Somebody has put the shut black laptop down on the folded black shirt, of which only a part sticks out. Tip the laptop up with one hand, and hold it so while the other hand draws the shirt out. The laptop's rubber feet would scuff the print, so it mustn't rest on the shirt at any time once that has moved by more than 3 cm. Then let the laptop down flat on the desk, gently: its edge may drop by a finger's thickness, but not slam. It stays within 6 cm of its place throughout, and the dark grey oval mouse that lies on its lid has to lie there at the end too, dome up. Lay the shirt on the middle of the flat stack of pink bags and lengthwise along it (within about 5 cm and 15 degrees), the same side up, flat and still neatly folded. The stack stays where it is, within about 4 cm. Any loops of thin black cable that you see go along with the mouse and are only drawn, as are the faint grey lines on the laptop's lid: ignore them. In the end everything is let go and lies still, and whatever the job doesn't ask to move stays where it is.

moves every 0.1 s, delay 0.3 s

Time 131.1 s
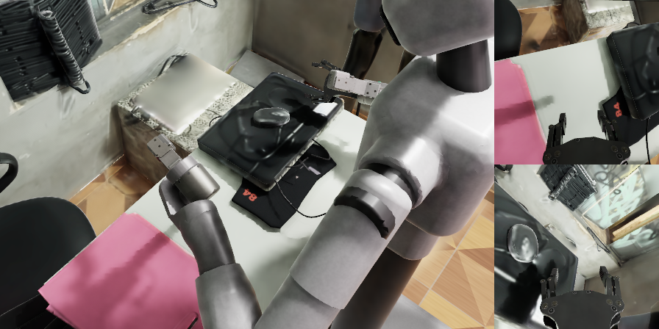C551 R543713491422525557521424562072e672681433 L475728409494587549576472559055e503682305

R522504477512497491500 L523508503495500491494
R517506480507497493500 L517506504497501494500
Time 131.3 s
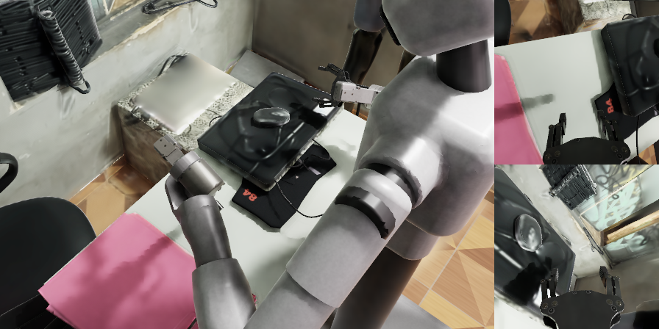C551 R547715487423526558515420557072e675677432 L479729410499588547574469560055e500679305

R515510482507497493500 L517506504497501494500e487490506
R518510482512497490500 L524508504495500491500e484488509
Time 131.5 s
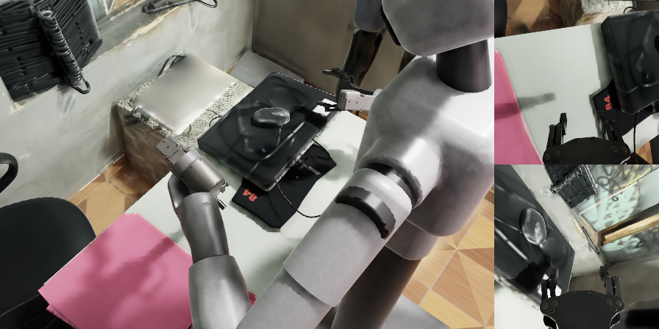C551 R551715483423525559510414549072e678673432 L484730411505590544572466561050e498678306

R517524483512496488500 L526510504494500490494
R510528488510496489500 L524509504495500491494
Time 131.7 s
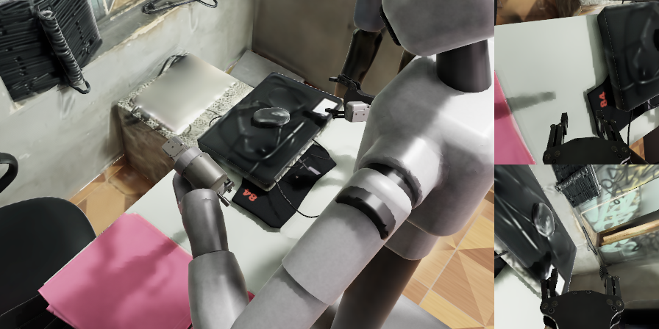C551 R553715480423525559505411545072e680670432 L487731412509590543571464561049e496677308

R505521494507497492500 L517506504497500494500e490494508
R502516497506497494500 L513505503497500495500e489490506
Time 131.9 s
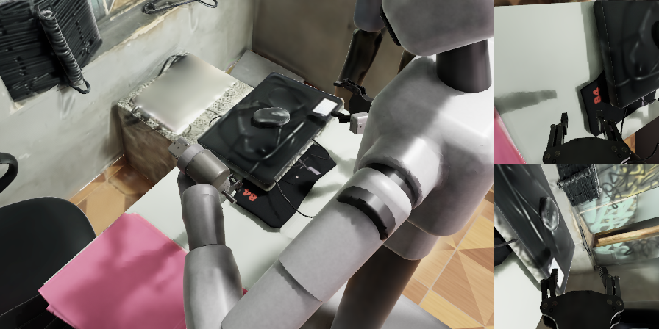C551 R557719477424526559497407536072e681668433 L492733412516591539568462563047e494676310

R501516498506497494500 L510504501497501496500
R501516498504498495500 L510504501498501496500
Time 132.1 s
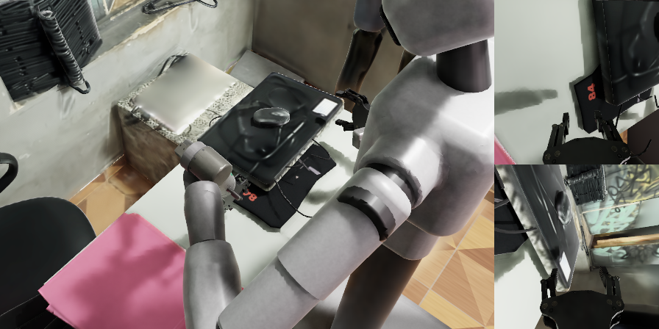C551 R558724475424527559490405531072e680668434 L497735414521591537566459563043e492676312

R501512498503498496500 L509503502498500497500
R501510499503499497500 L507503501498500497500e493492504
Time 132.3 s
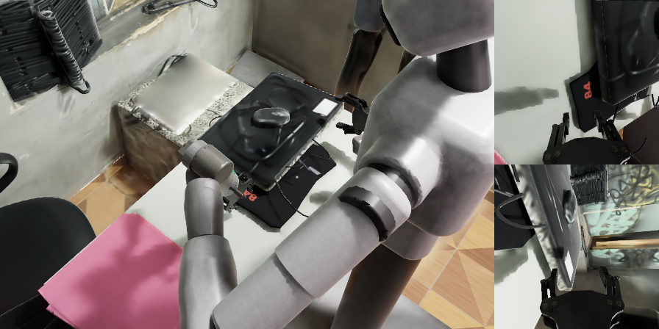C551 R559727475424528559486405526072e680669434 L499735414523591535565459564043e491675313

R501508499502499497500 L505502501e492489502
R500507499502499498500 L502502499499500499500
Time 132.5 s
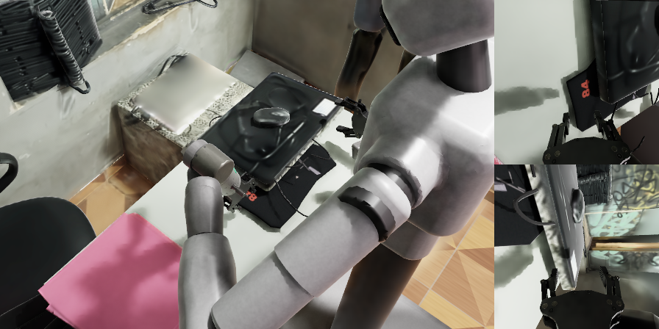C551 R559729475424528559483404524072e679670435 L501736414526591534564458564043e490675314

R500507499503499498500 L505503500499500498500
R501508499503499497500 L506503501499500498500
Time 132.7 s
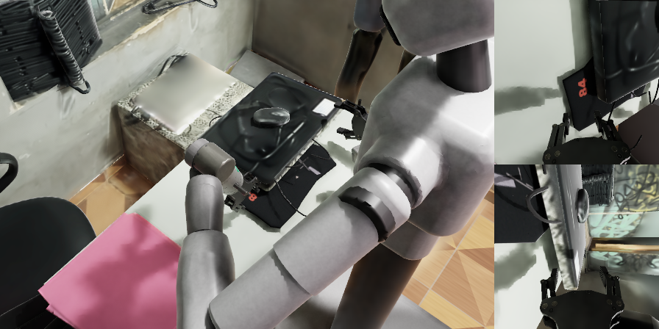C551 R559731475425529559481404522072e679671435 L502736414528590533563457564043e489674315

R500506499502499498500 L505502501499500498500
R500504500 L503501500e495494502
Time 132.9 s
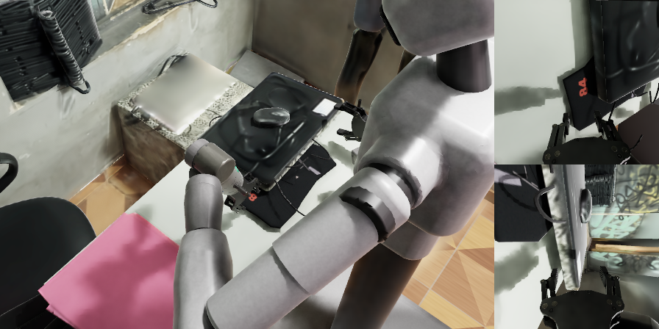C551 R559732475424529559479404520072e679671435 L503737414528590533563457565043e488673315

Le495493501
hold
